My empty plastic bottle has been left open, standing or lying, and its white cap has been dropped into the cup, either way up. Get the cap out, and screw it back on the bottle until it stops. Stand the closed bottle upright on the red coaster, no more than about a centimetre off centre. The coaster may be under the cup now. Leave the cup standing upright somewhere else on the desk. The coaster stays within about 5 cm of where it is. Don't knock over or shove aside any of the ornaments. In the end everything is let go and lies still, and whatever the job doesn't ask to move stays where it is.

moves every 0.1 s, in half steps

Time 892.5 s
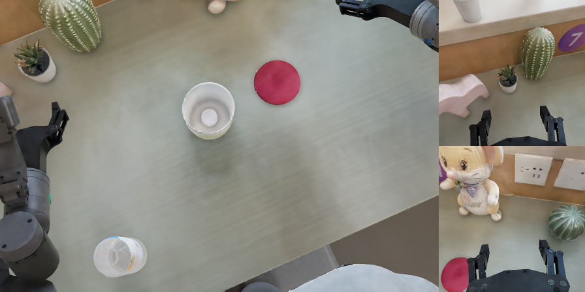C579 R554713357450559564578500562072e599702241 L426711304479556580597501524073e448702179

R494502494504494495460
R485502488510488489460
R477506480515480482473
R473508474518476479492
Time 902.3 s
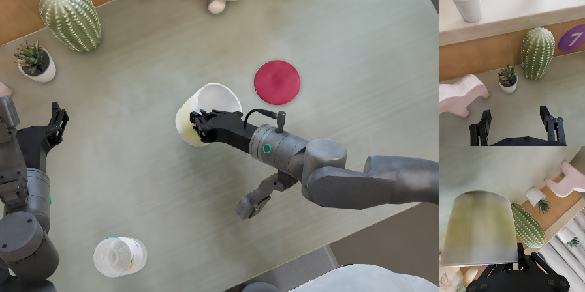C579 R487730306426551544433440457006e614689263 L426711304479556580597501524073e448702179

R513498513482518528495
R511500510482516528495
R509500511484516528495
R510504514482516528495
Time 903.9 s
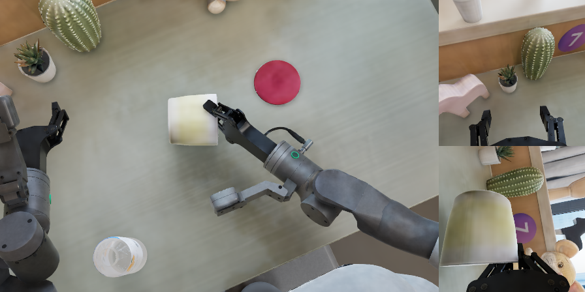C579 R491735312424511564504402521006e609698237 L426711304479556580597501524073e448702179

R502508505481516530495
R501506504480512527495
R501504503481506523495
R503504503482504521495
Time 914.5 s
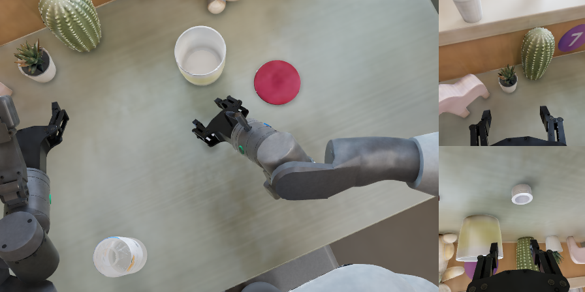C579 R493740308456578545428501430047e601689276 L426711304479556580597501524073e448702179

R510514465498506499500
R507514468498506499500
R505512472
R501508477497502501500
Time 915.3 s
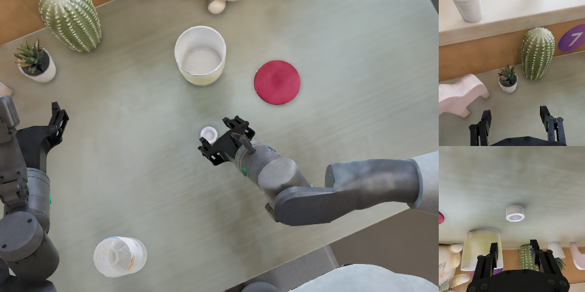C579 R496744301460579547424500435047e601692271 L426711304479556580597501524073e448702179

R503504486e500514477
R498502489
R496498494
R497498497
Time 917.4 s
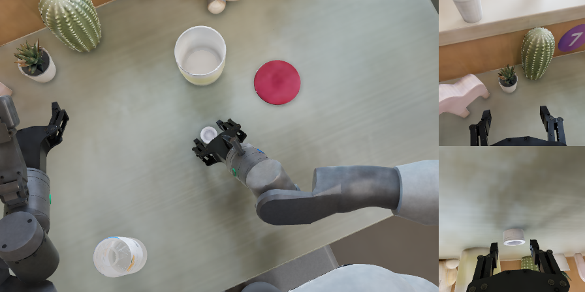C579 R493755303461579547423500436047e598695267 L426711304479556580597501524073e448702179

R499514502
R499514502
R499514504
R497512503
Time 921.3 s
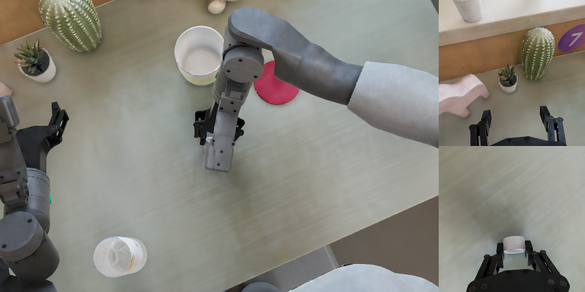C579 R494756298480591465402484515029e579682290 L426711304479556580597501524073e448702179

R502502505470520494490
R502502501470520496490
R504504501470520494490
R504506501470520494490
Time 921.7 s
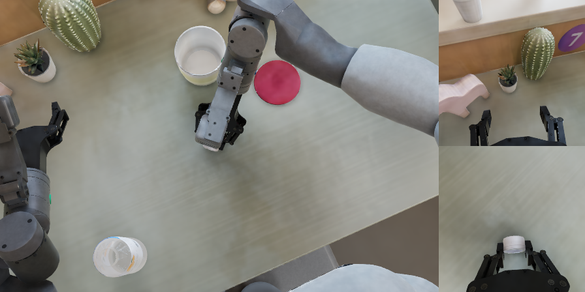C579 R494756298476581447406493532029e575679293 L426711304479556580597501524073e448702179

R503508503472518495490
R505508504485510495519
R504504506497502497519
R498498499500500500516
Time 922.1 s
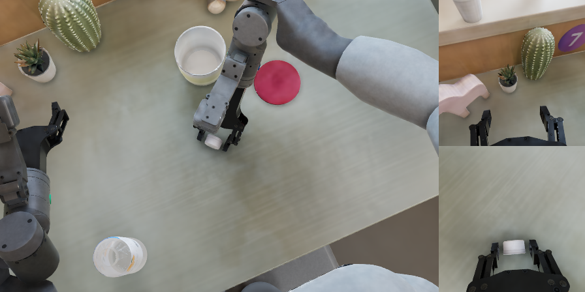C579 R495757298473575440409500541045e571676295 L426711304479556580597501524073e448702179

hold
hold
hold
hold
R502500501510500495500
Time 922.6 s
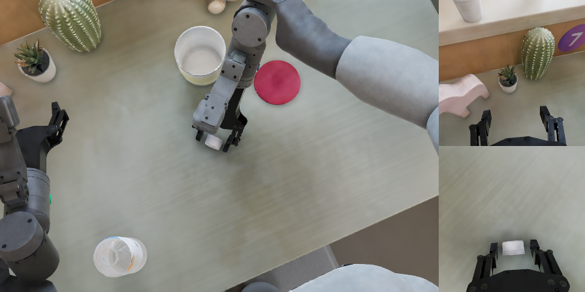C579 R495757298473576441409500541047e572675296 L426711304479556580597501524073e448702179

R502500501522500491500
R500496500527498488500e528464524
R499494497530498487500e520456528
R504496501534496486500
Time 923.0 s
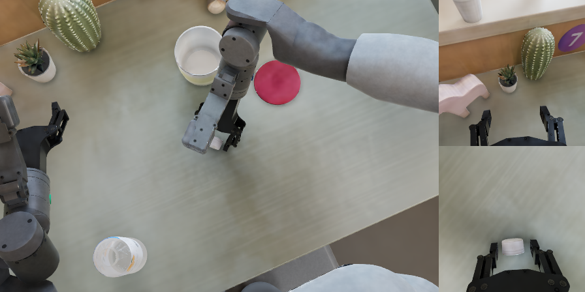C579 R495757299481589459409500542047e577670299 L426711304479556580597501524073e448702179

R501498498532496488500
R499498496530498487500
R498498495530498487500e486468516
R498498495532498488500e476464519
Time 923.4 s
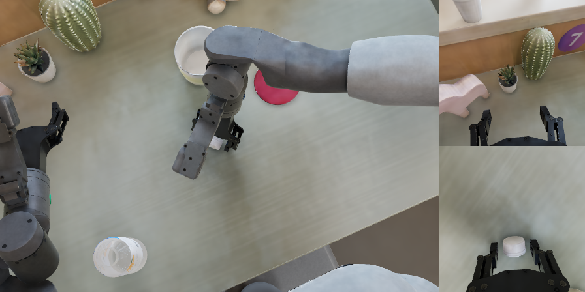C579 R496758300491598480409500542047e576666301 L426711304479556580597501524073e448702179

R499498497532496486500
R496500494532496486500
R496500494530496485500
R496500492530496487500e446472505
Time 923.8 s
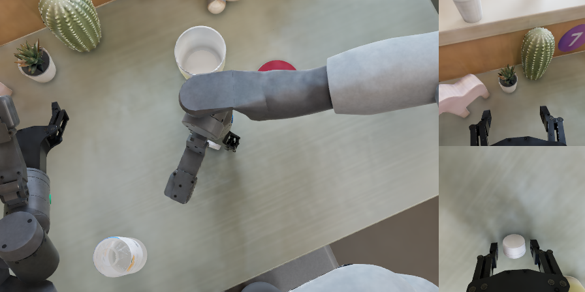C579 R496758300502600504409500541047e568662303 L426711304479556580597501524073e448702179

R496500494532498488500e437466504
R497498497532498486500
R497498497530496487500
R498500495515496493500
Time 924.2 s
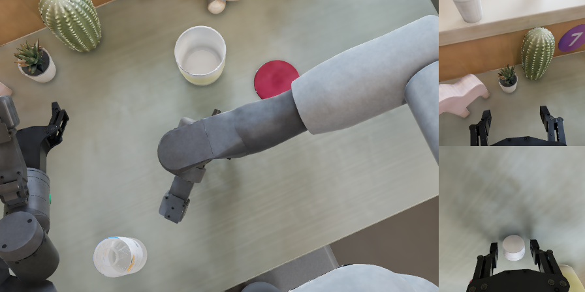C579 R496758300510596525409499540047e557657302 L426711304479556580597501524073e448702179

R498500495e484488499
Re491490501
R497498501
hold
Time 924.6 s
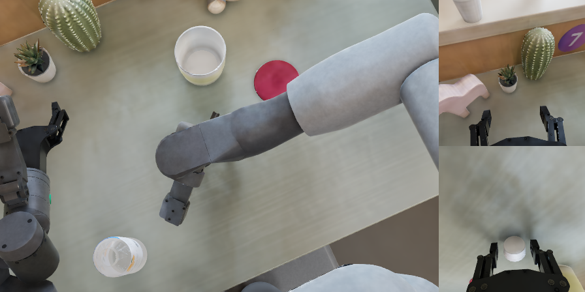C579 R496758300511596526408500540047e556656302 L426711304479556580597501524073e448702179

hold
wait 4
R500500500500500500460
R500500500500500500460
R499500502500500500466
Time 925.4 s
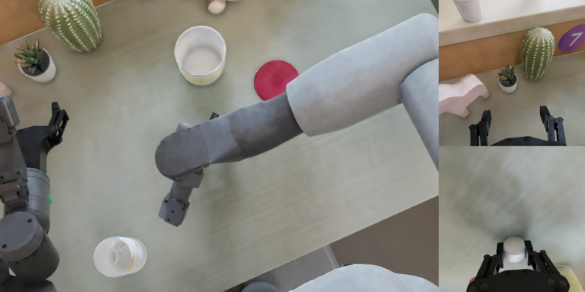C579 R496758299511596525408500540029e555656302 L426711304479556580597501524073e448702179

R499500502500500500471
R500500500500500500471
R500500500500500500471
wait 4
R498496499487500506490
R499492497475500511490
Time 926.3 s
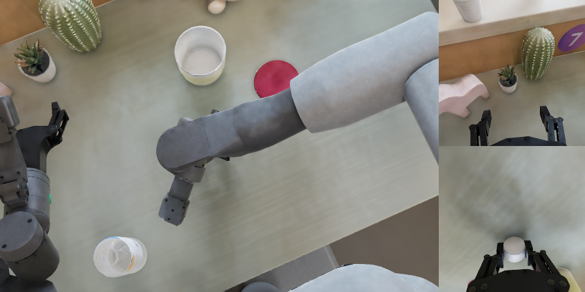C579 R495757299508598520408500539029e558656303 L426711304479556580597501524073e448702179

R503490503468504514490
R503492499465502516490e554492514
R501494503465502516490e549492511
R501494509467502516490
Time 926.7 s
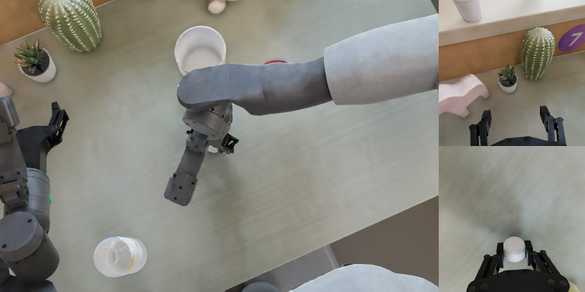C579 R495756298499600496408500538029e568655305 L426711304479556580597501524073e448702179

R501500509465504516490
R505504504463504515490
R504506506465504516490
R504506506466504514490
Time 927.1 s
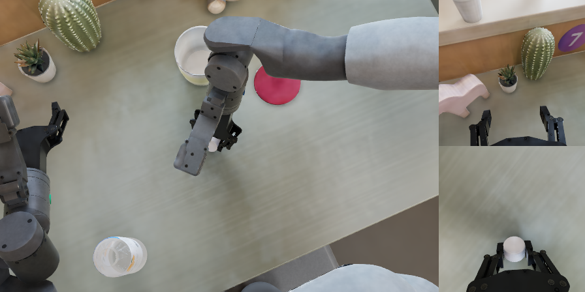C579 R494755298485593467408499539029e574659304 L426711304479556580597501524073e448702179

R506508502464502513490
R503508503465502516490
R502510501470502513490e482518492
R502512501476502509490e475516492
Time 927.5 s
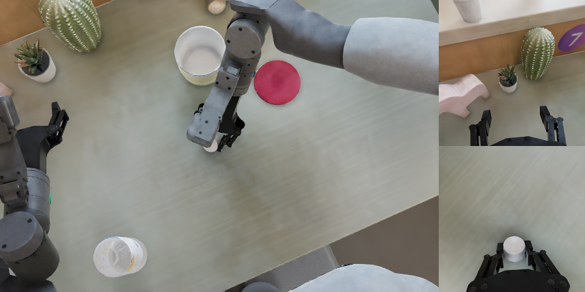C579 R494756297476582448408498540029e573663303 L426711304479556580597501524073e448702179

R507512504489500502519
R504508501496502499519
R501502498498502499516
hold
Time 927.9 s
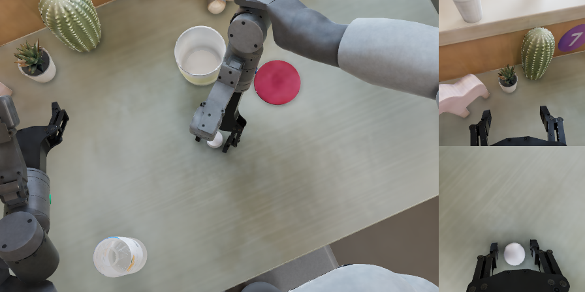C579 R494757298475579444408500540047e571665302 L426711304479556580597501524073e448702179

hold
hold
hold
R502498501513500494500
R502496501525500489500
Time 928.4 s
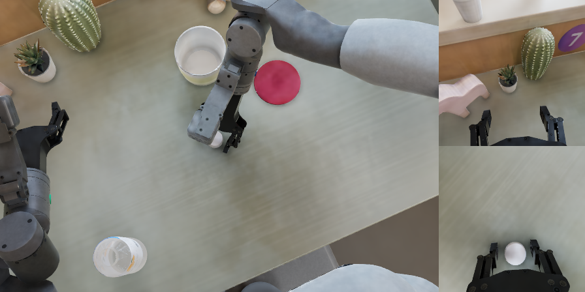C579 R495758298477583449409500541047e572663303 L426711304479556580597501524073e448702179

R500492500529496489500
R503498503532498486500
R502500505534498486500
R503500503534496486500
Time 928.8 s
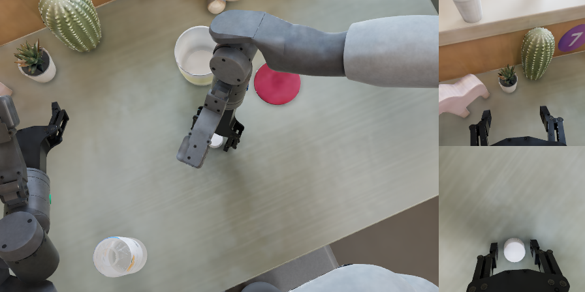C579 R495758300487595470409500541047e573658305 L426711304479556580597501524073e448702179

R503502503535498484500
R499502502534498486500
R498502499532496486500
R500502500532496486500e458480500
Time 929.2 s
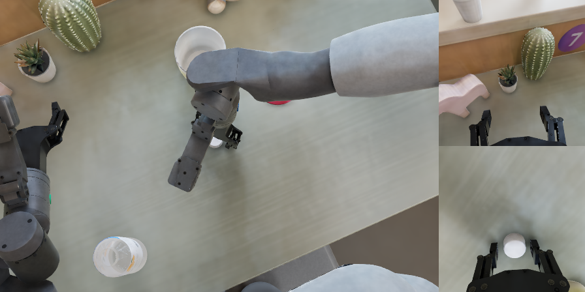C579 R496759301498600495409500542047e569655306 L426711304479556580597501524073e448702179

R499500497517496493500
R498498499504496499500
hold
hold
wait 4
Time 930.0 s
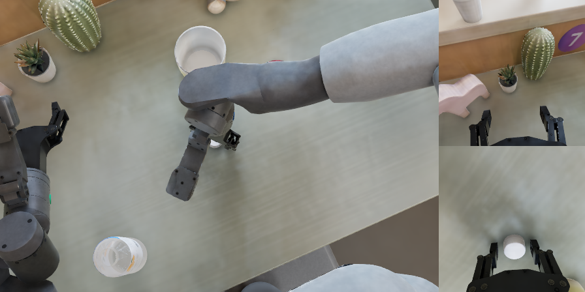C579 R496759301499600500408500540047e566653306 L426711304479556580597501524073e448702179

R500500500500500500460
R500500500500500500460
R500500500500500500466
R500500500500500500471
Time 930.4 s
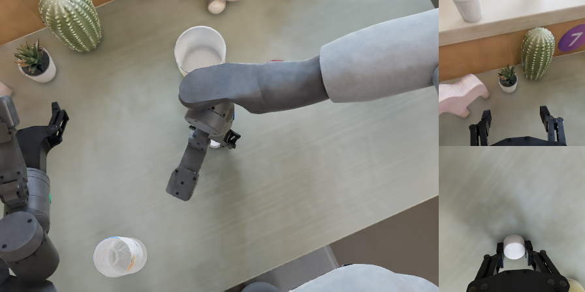C579 R496759301499600500408500540030e566653306 L426711304479556580597501524072e448702178

R500500500500500500471
R500500500500500500471
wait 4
R500482500 L504490489508504503500
R500464500 L508482477514510507500
R497452501509496505490 L514480458521514512500
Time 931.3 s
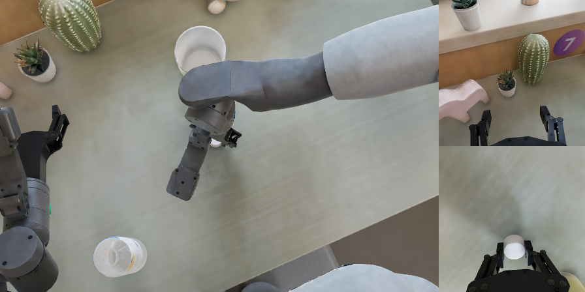C579 R496756301500600500408500540030e567651306 L427708303481550584598501521073e446700173

R495450502515490512490 L518478449528516512500
R497454501521486518490 L519484443528518512500
R501460503527484520490 L518486443527518514500e503428398
R503464497527482520490 L520488441525518513500
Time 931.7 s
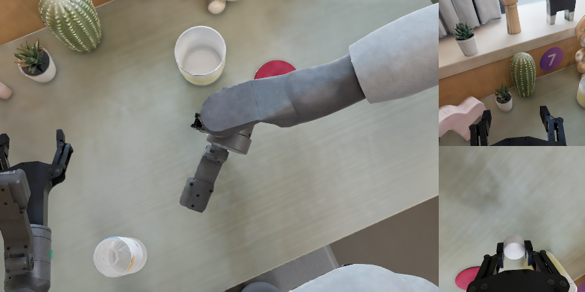C579 R495745302485597518406480528030e574645308 L432701292490524597599508508073e447686148

R501464496527480520490 L520490441525518513500
R503466499523482519490 L521494438521514507500
R501470496521484518490 L521500431516510501500
R503478499517490512490 L516500446511506499500
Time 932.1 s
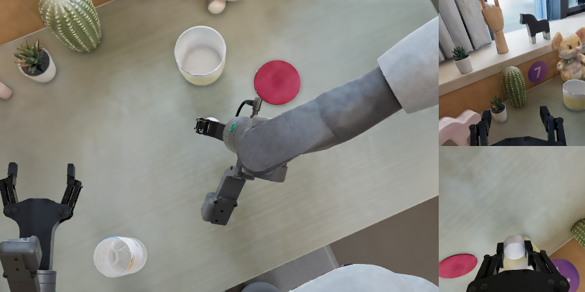C579 R495738302469590532407464511030e580641309 L437697280500507600599512499072e453676136

R503482497514492509490 L516504446505504498500
R499478502517490512490 L525498439508504496500
R503478499517488512490 L528498431509504492500
R504488499510492508490 L517500457504504495500
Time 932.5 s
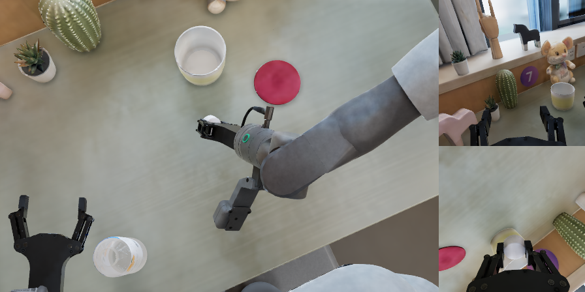C579 R494734302459583539410456500030e583639309 L442696269503501600600509496073e460667129

R502486501510494508490 L515504456503504497500
R499478502515492512490 L524496443508504494500
R503478499517488512490e522504497 L528504431506504494500
R504488499510492508490e522510497 L517506455
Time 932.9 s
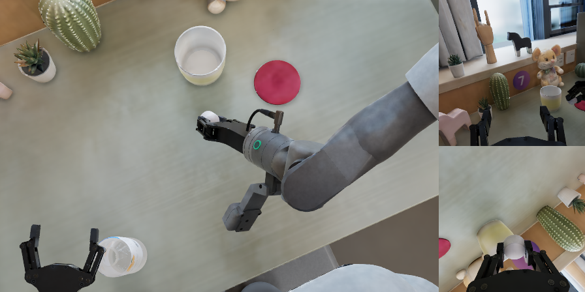C579 R494729303449574544415449488030e586638309 L447695258507495600600507493073e465659125

R507494498508496507490 L515506456504502495500
R501486498515492512490 L524498443508504494500
R503484497517488512490 L528506431506506494500
R505490498509492505490e528516493 L517508457504504495500e532484494
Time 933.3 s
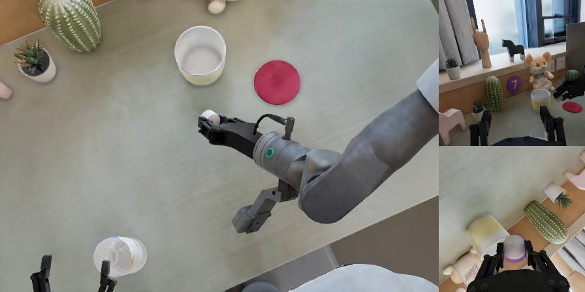C579 R494726303441566547420444478030e588639308 L451694248510489599599504490073e468653122

R504490501511494506490e535524491 L517512457504502495500e535494497
R500486500514492513490 L519508443510502495500
R505490498514490513490 L527518433509506492500
R507496498508494507490 L518516460504504495500
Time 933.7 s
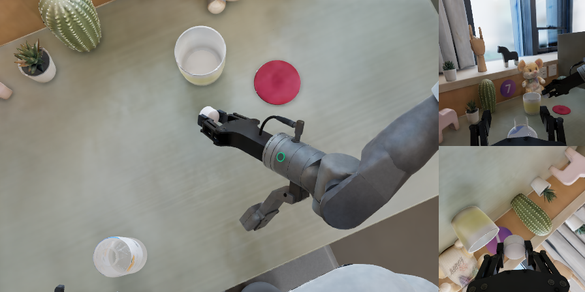C579 R493723303433555549427441466030e593642307 L455696238512482598599501488073e471650122

R507496498509496505490e534528486 L510540482489502501500e546512503
R501486498515492512490e544534481 L506562489480502502500e561524506
R506490500513492511490 L495570490480496504500
R504496501508494507490 L498544493487498502500
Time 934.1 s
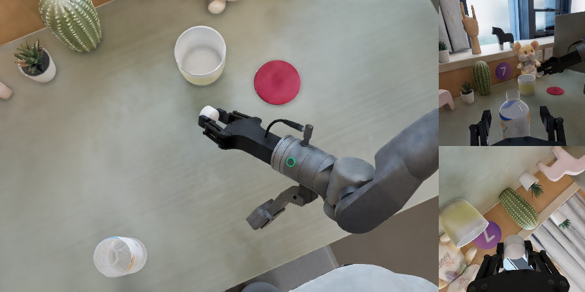C579 R493719303426545550434440455030e600646304 L457708235514494599599500486073e480653123

R505494504510494508490e534524482 L497546497487498502500
R501488503515492512490e542530476 L498564499482500502500e522526510
R507490504515492512490 L496572501480498502500e525532513
R504496501510494508490 L495544502489498502500
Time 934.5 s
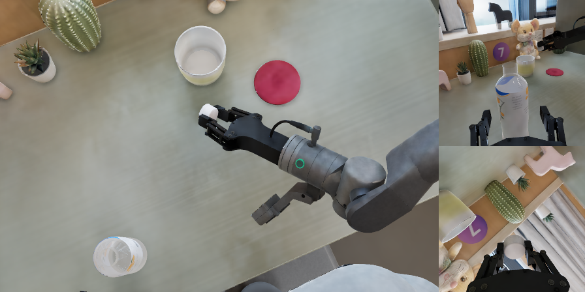C579 R493716303419534548442440445030e606649301 L457719234514506599599500486073e483657124

R505496504510496508490e527520482 L496536501489498501500
R501490503514492509490e531524477 L498546499487500502500
R506496506512494508490 L498544499489500502500
R502496505510496508490 L497534501491498501500e514518509
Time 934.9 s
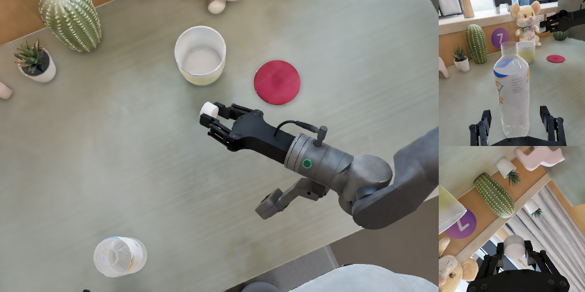C579 R493713303414523546450442436030e610653298 L457728234514515598599501486073e484660125

R503498503507498504490 L499524502494498500500e516514508
R502492501510494508490e520512486 L497510501
R502486501515490512490e524516481
R506492506513492511490
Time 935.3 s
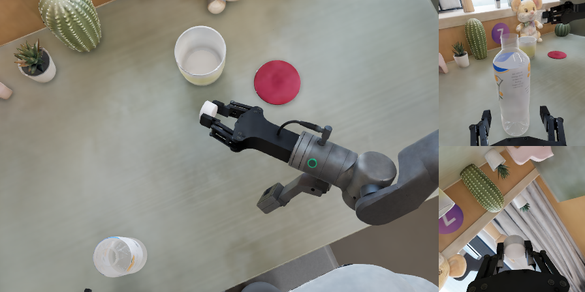C579 R493711302411514543457444429030e613654296 L457730234513517598599500487072e485661126

R504494506510496508490
R502492507510496508490
R501490503512492508490
R501490503514492509490e513514486
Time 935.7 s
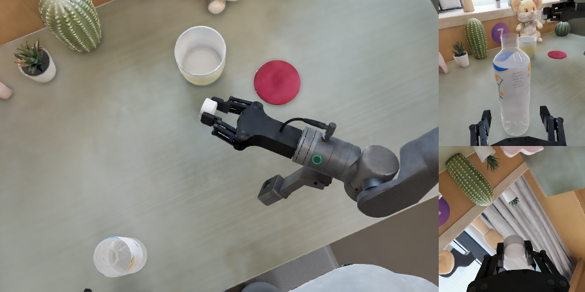C579 R493708303408503538466449421030e614655295 L457730234513517598599500487072e485661126

R502496505510496508490e514518484
R504502506
R501502503
hold
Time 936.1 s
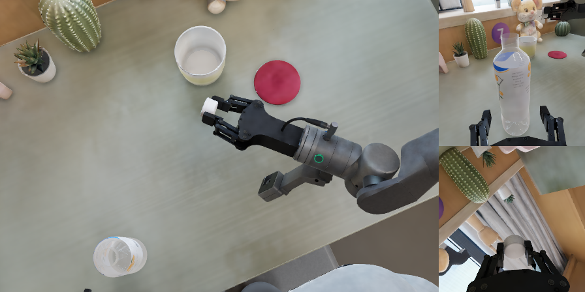C579 R493707303407500537468450419030e615657293 L457730234513517598599500487072e485662126

hold
L504502514
L506504525
L507502541
L508502545
